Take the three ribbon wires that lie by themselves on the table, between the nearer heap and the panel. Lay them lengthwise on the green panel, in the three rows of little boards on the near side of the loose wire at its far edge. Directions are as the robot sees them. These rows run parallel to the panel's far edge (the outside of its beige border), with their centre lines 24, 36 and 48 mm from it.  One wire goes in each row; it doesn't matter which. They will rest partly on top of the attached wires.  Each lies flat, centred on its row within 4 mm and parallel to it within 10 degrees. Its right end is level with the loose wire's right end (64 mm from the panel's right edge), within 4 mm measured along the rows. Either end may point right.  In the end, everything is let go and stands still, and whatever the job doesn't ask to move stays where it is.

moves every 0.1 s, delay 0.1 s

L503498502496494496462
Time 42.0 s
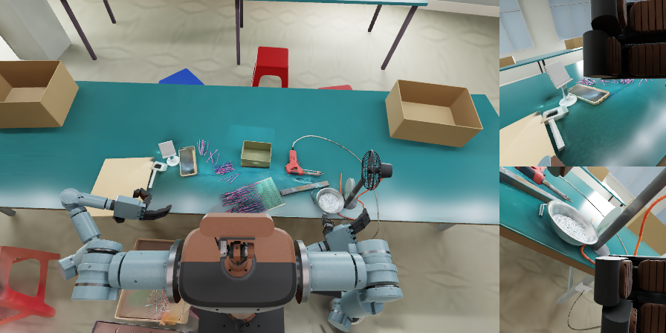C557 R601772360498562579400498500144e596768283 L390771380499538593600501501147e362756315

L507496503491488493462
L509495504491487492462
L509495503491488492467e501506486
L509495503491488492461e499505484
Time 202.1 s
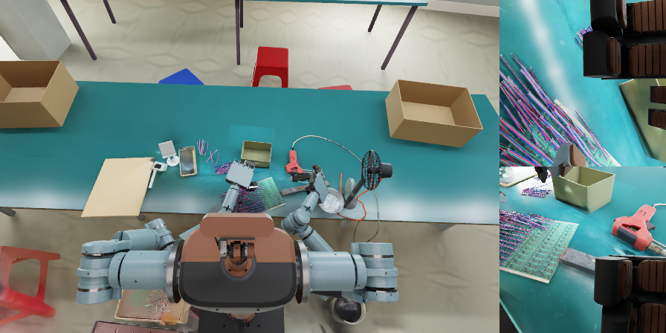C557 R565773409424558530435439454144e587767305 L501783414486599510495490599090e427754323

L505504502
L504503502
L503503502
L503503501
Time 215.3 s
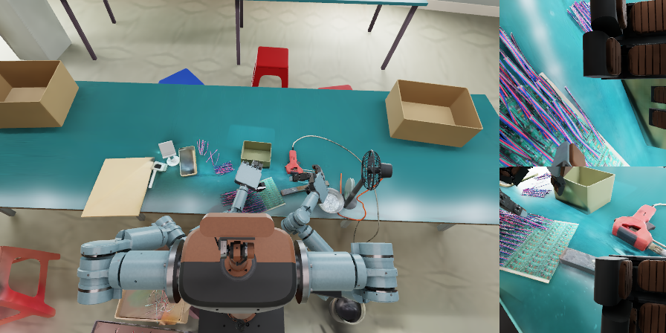C557 R565773409424558530435439454144e587767305 L510789417486598511494488599091e439746325

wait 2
L498498502501499500500e499501500
L491491508504498500500e494503502
L482482514507497499500e486508503
L475474517509496499500e480511504
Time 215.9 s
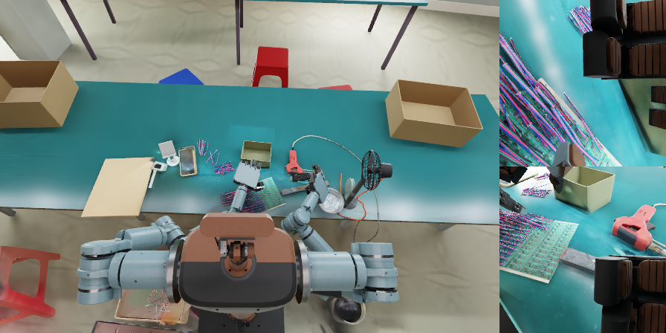C557 R565773409424558530435439454144e587767305 L507788418486598513492485599091e437747325

L470468515511496498500e474513505
L469466510512497498500e469514505
L469468503510497498500e465513505
L471471495508499496500e462511505
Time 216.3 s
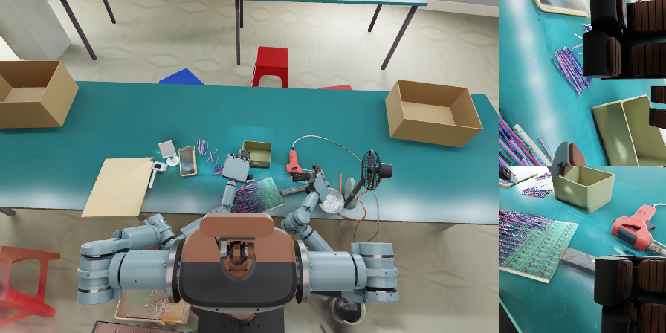C557 R565773409424558530435439454144e587767305 L494774424487595528485470594091e425753327

L472481486506501497500e457510505
L474488478502503498500e456507504
L477498471498505498500e455505503
L479507468495505499500e458502502
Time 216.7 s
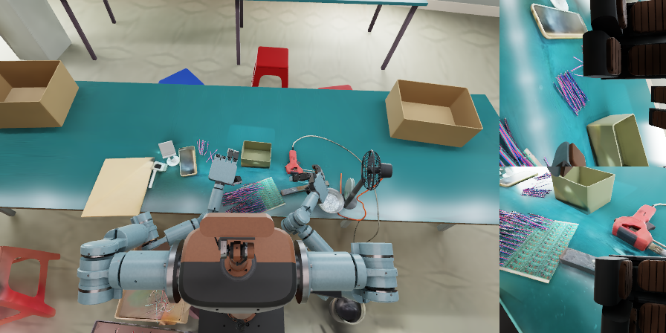C557 R565773409424558530435439454144e587767305 L481766415493594534486466593091e406756329

L478516466493505502500e461499501
L480520464491505503500e464497500
L481521467490505503500e468496500
L483519471490504503500e474496499
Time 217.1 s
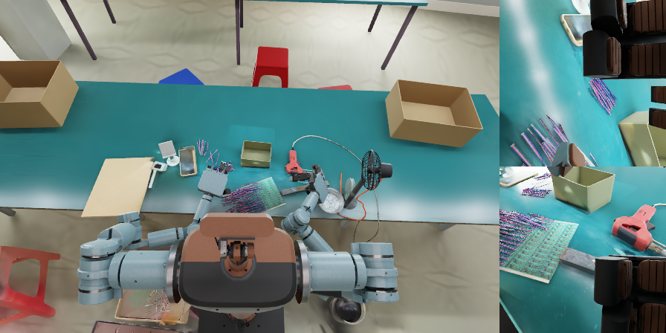C557 R565773409424558530435439454144e587767305 L472774400492597521495478597091e391756329

L487514477493503503500e481496499
L493509487496502501500e489498500
L497503495e496499500
L499500499
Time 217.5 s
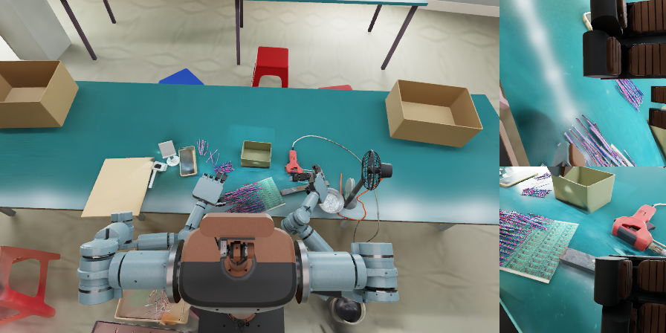C557 R565773409424558530435439454144e587767305 L469778394490598515498485599091e384755329

hold
hold
hold
hold
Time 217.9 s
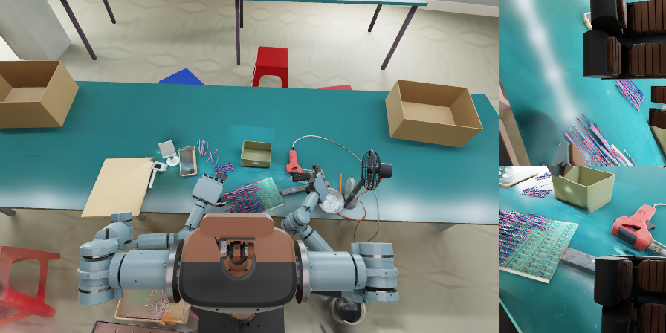C557 R565773409424558530435439454144e587767305 L469778393490598515498485599091e384755329

hold
hold
hold
hold
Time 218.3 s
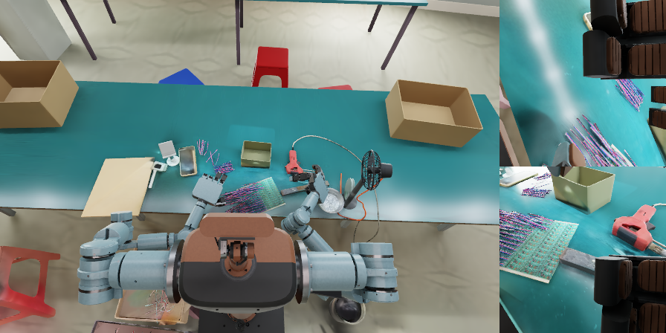C557 R565773409424558530435439454144e587767305 L468778393490598515498485599092e384755329

hold
hold
hold
hold
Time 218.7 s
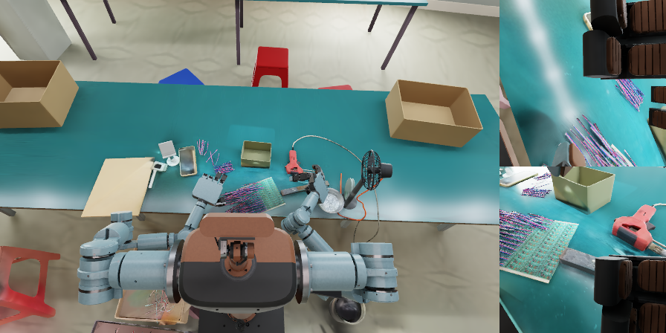C557 R565773409424558530435439454144e587767305 L468778393490598515498485599092e384755329

done
